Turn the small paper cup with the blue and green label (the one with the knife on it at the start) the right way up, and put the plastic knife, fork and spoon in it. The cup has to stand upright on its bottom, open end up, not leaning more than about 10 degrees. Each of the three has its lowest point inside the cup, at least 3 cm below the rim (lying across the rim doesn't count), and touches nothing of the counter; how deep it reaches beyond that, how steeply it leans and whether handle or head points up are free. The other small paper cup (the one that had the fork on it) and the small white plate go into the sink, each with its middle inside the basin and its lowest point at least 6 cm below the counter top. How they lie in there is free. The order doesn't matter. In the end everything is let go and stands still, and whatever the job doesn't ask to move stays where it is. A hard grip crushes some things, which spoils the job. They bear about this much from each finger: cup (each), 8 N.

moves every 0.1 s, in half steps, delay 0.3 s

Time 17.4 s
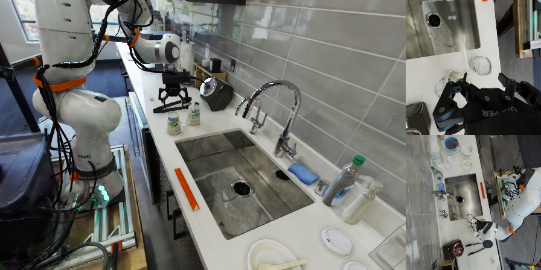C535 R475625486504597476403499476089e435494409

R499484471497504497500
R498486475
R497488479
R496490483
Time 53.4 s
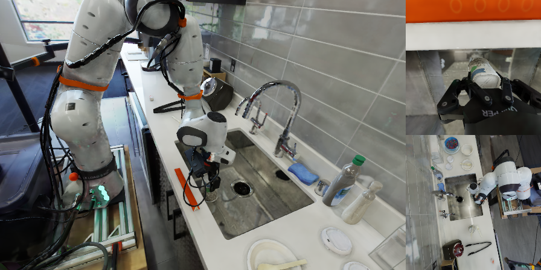C535 R522672402500600500463500593070e472508399

R498496499
R498496499
R498496499
R498496499
R498496499
R498496499
R498496499
R498496499
R498496499
R498496499
R498496501
R496498501
R496498499
R496498499
R496500499
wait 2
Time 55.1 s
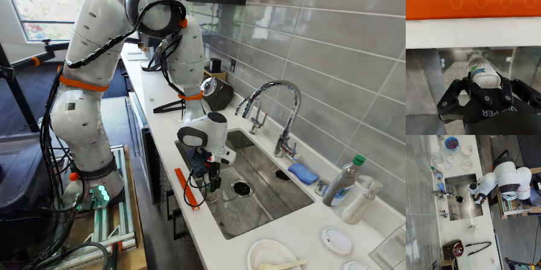C535 R523672402500600500463500593070e472508399

hold
hold
hold
R499508502
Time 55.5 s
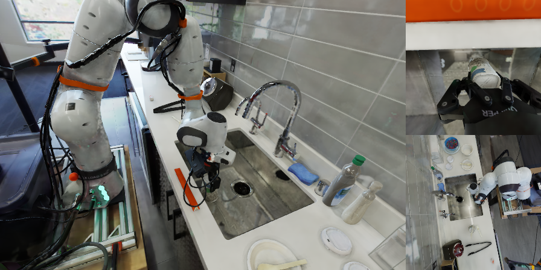C535 R522672402500600500463500593070e472508399

R499518502
R500532500
R501542498
R503550497
R505552497
R509544498
R512540501
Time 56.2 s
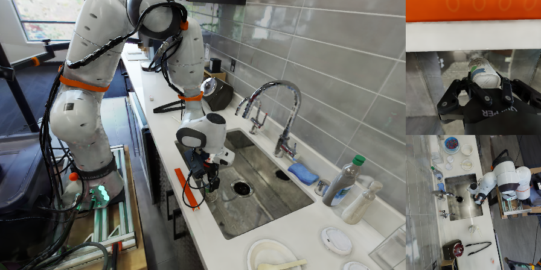C535 R521674402500600500463499593070e474509398

R514538502
R514538502
R512538501
R513536499
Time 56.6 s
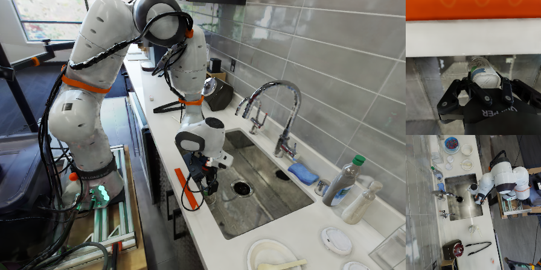C535 R520678402499600500463500593070e477512398

R513532499
R512528501500502500519
R512524501500500500519
R512520501501500498517
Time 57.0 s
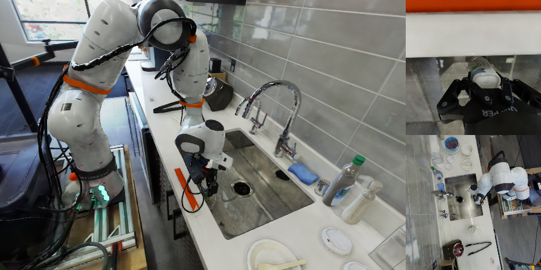C535 R520680402499600500463500593070e479514398

R510518501501500498508
R508518500
R506518500
R506514502
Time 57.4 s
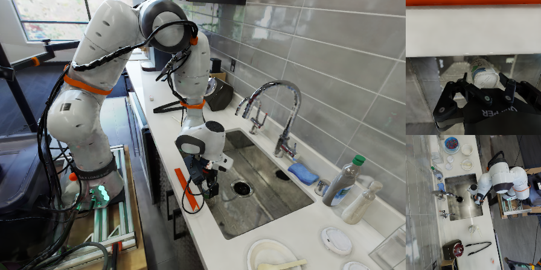C535 R521681402499600501463499593089e480515398

R504508501
hold
hold
R500496500
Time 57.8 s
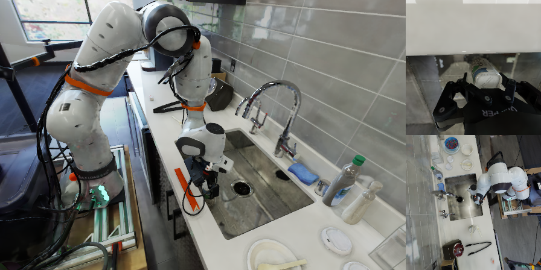C535 R522684402500600500463499593089e481517397

R500496500
R498496499
R498496499
R498496499
R498496499
R498496499
R498496499
R498496499
R498496499
R498496499
R498496499
R498496499
R496498499
R496498499
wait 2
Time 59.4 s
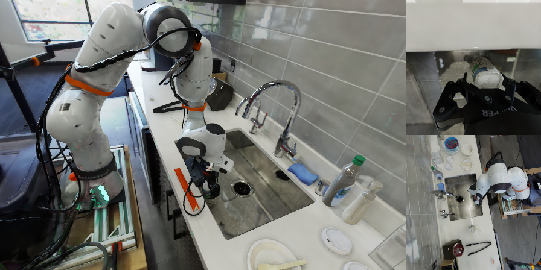C535 R522684402500600500463500593089e482517398

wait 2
R500488500
R500474500
R500438500
R498406499
R496372501
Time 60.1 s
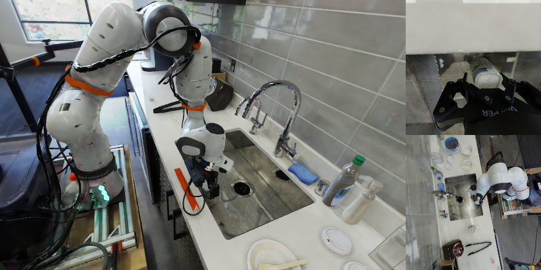C535 R522683402500600500463500593089e481516398

R491348504
R485334511499496504500
R480328513499492504500
R474332522499482504460
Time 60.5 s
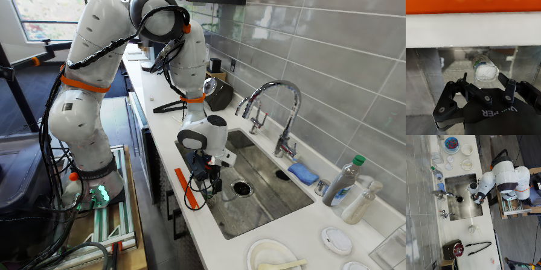C535 R524672401501600500463500593089e472508397

R470336529499472504460
R466360553499462502460
R462384575499458502464
R463422587498460501473
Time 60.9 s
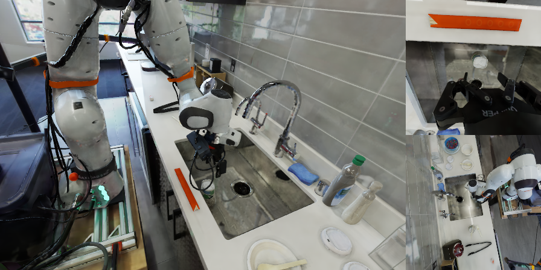C535 R524648403501600500456500590082e452495391

R464452592496462501483
R469472589495464503492
R480486563493474502500
R484488562493474502500
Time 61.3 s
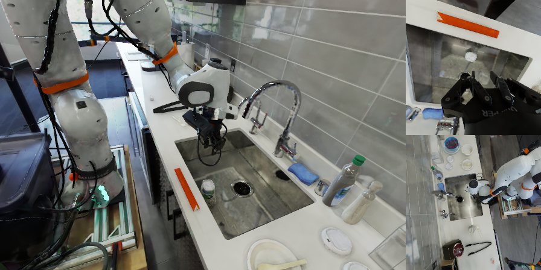C535 R520631415501600502438499579045e437489382

R489484567494472500500
R490478580494470500500
R493482566496476501500
R493480568495474503500
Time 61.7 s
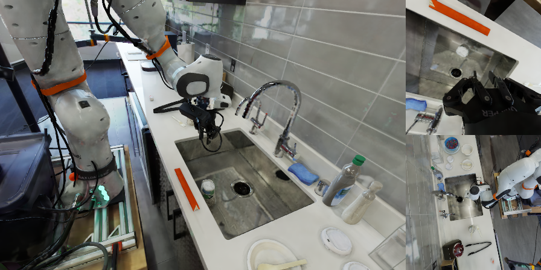C535 R515628427501600502427499569041e434488382

R492482572495472503500
R490480586495470503500
R493486575495478503500
R492488579495476503500
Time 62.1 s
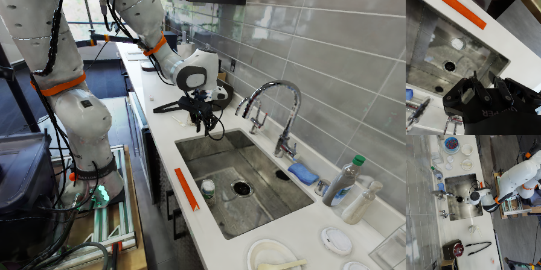C535 R512625437501600502418499558041e433488384

R492490580495474503500
R489490590495472503500
R493494577495478505500
R492494580493476504500
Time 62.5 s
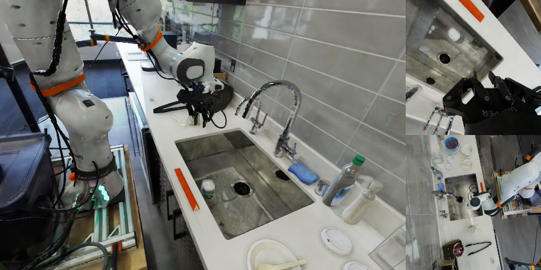C535 R509622448502600503411500546041e433488385

R493494585493474504500
R492492595495472503500
R494496579495478503500
R493496583495476503500
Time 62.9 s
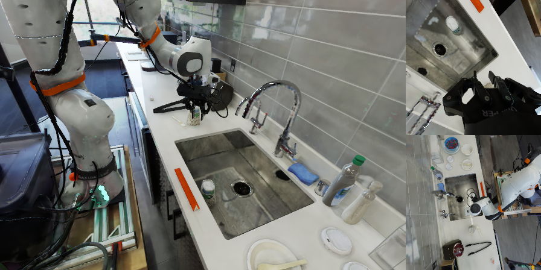C535 R506619459501600502406500533041e434489389

R493494585495474503500
R489492596495472503500
R494496581493478502500
R492502579493480504500
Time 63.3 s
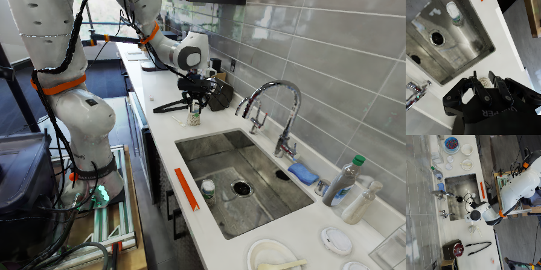C535 R504617470501600503402501520041e435490393

R496508571493480504500
R497510567495480503500
R498510564495484503500
R498510555495486503500
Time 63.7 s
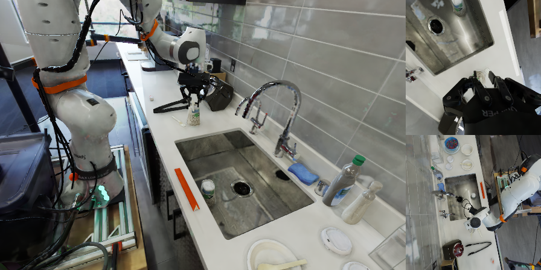C535 R501614481501600502400501508041e436491397

R498510547495490503500
R500512539495492503500
R501512535493492502500
R500514533493494502500
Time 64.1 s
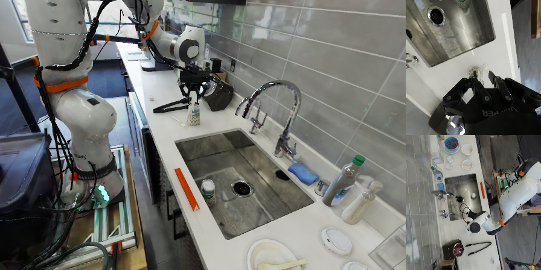C535 R499614488501600503400501499041e438492401

R500514533495494503500
R500514531495494503500
R501514527495496503500
R503512521495498503500
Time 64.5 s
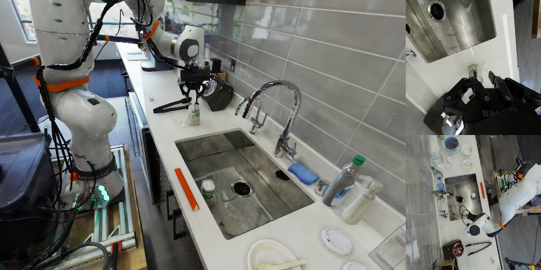C535 R499615492501600502400501495041e439493403

R504512517
R505510514
R503510513
R503510513
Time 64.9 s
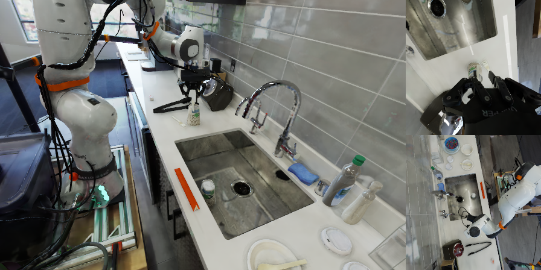C535 R498615494500600502400501493041e439494405

R503510511
R504508509
R505504503
R504500499
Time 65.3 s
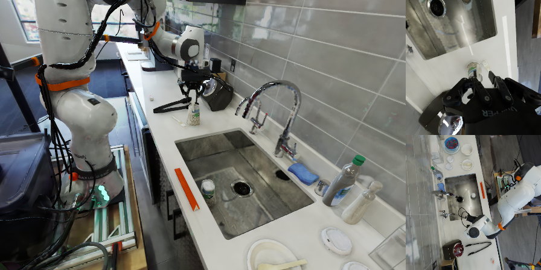C535 R498616495500600501400500492041e440494406

R503498497
R499496496
R497498497
R497498497
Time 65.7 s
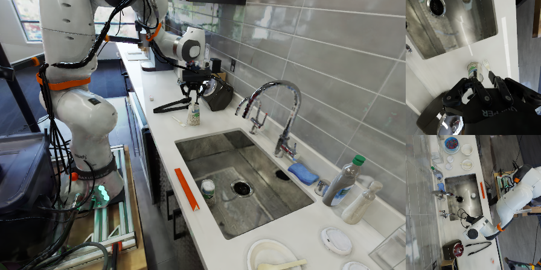C535 R499617496499600500400499492041e441495408

R497498497
R497498497
R499498498
R499498498
R499498498
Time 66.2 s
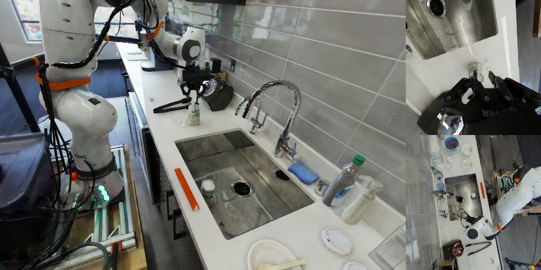C535 R499617496499600500400499492041e441495408

R499498498
R499498498
R499498496
R499498496
R497500495
R499500498
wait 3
R502510501
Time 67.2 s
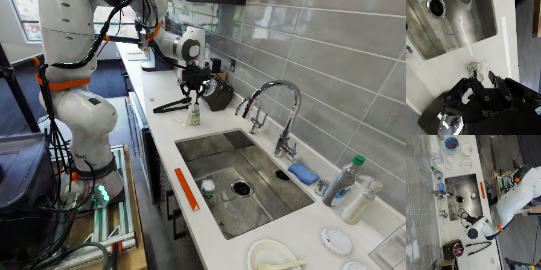C535 R499616496499600500400499493041e441495408

R506520500
R506534500499498498500
R509544504
R513548507
R516548510
R517540513
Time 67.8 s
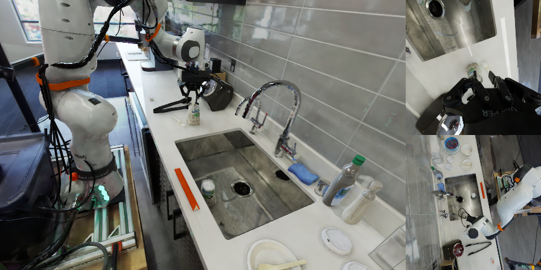C535 R498618495499600499400498493041e441495408

R517534513
R515530512
R515530512
R516532510
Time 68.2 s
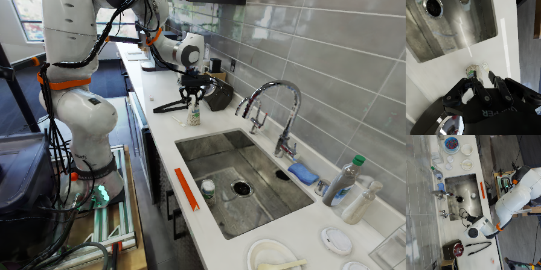C535 R498623494498600499400498493041e442496410

R516528510
R516526510
R516524510
R516520510
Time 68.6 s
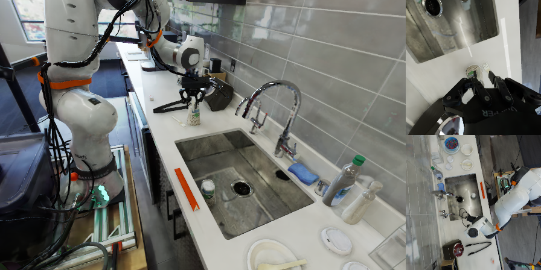C535 R498625494498600499400498493041e443497411

R516518510
R514514510
R514514510
R513512507503498497460
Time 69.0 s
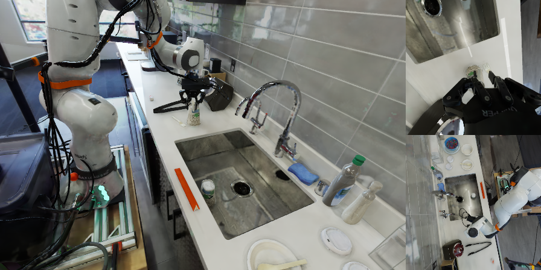C535 R498627494498600499400498493041e443497412

R511510505501498498460
R508504502501498498462
R506500502500498500472
R505496503500500500481
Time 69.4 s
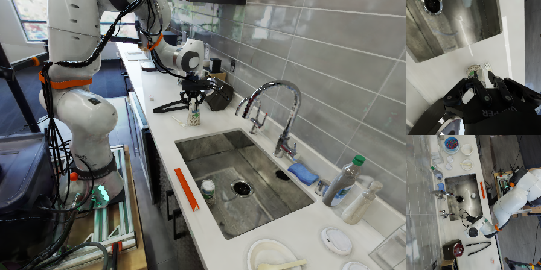C535 R499628496500600500400500493034e444498412

R503496503500500500490
R501496502500500500492
R499498502500500500492
R498500501500500500492
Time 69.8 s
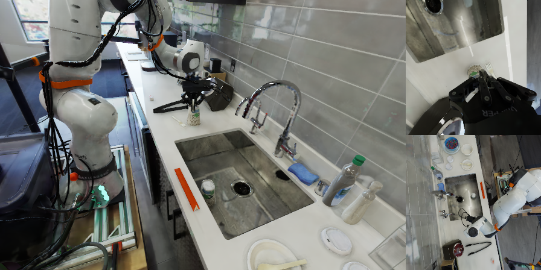C535 R500629495500600500400500492009e444498413

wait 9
R501488498
R499476498
R478472498
R456470495499498502492
R432490491
R413510486
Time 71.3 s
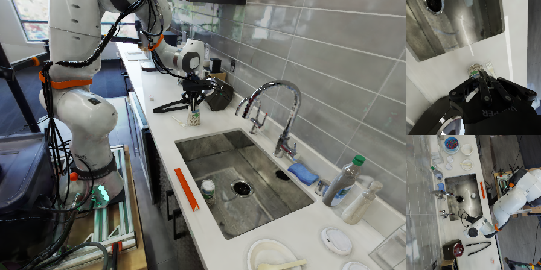C535 R500628496501600501400501492009e444498413

R404528481
R424524482
R427528485
R427532485501500496492
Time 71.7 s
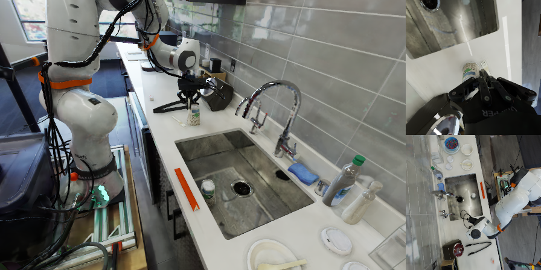C535 R492628497499600500400499490009e442497412

R421536486
R431530488
R428534490
R428538490502500499492
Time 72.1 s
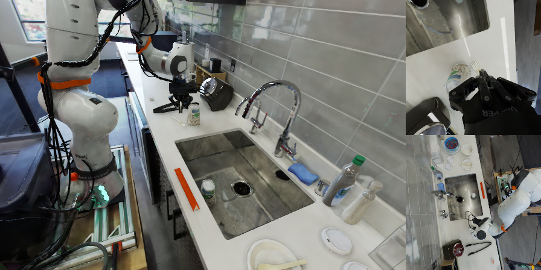C535 R481634497499600499401499490009e440497413

R426544491
R440538493
R454542494
R469540494
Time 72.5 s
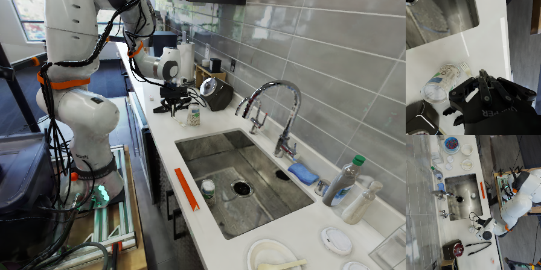C535 R471640496499600499401499489009e439497414

R474540495
R478538496
R480530497
R486526496
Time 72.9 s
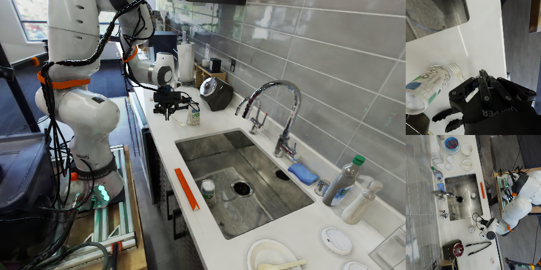C535 R464646495499600499401499488009e438499417

R490522497
R495520497
R497520497
R497518497
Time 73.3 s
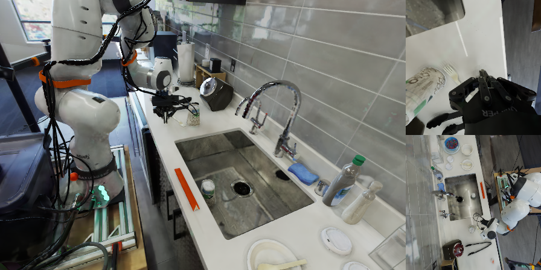C535 R462651495499600499401499488009e439501420

R499514498
R499512498
R499508498
R501504498
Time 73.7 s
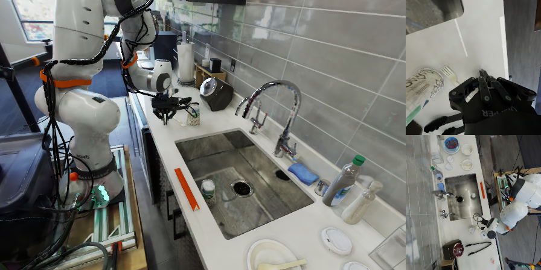C535 R461653495499600499401499488009e439502421

R500502500
hold
R500502500501502498524
R501502498501500498524
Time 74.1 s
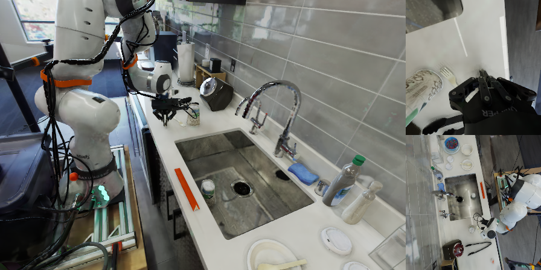C535 R461655495499600499401499488009e440502422

R501502496501500498524
R501500496501500498514
R501500496500500500506
hold
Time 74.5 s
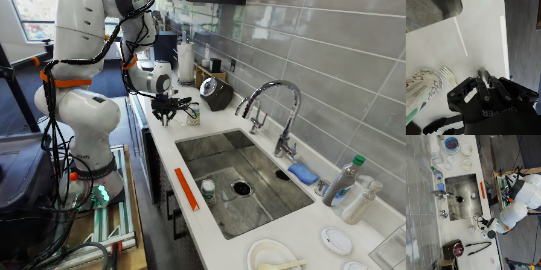C535 R461655495500600500401499489023e440502422

hold
hold
hold
hold
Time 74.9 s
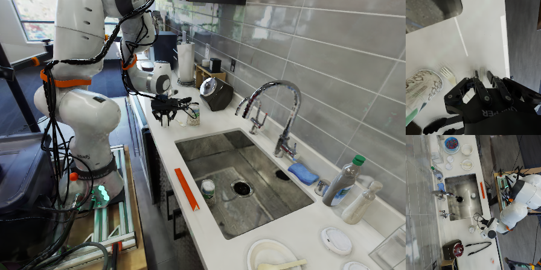C535 R461655495500600500401500489033e439502422

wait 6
R501484498
R501470498
R501430498504502501500
R497396495508504502500
R494362492517510506540
R491340487524516510540
R488330482532520512540
R487330478536520511540
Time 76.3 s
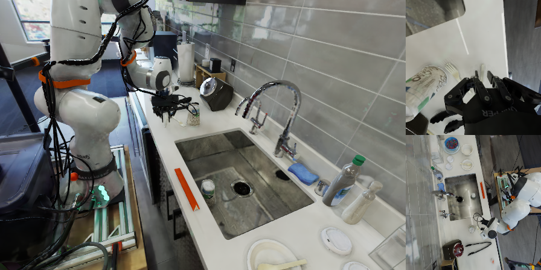C535 R462647497500600504400501490034e437499417

R486332476540522512536
R483334477542522513527
R485340479540520512518
R486344482540520512510
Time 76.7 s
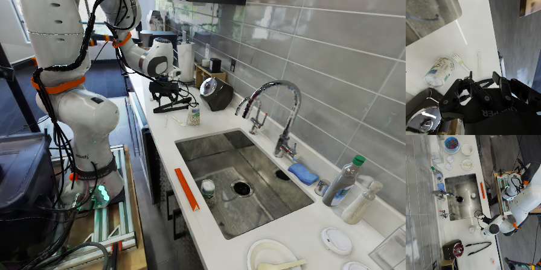C535 R463624499496597522400496501066e430491399

R484376483532516510500
R479406486524510510500
R478446490510544532500
R479474493502582554500
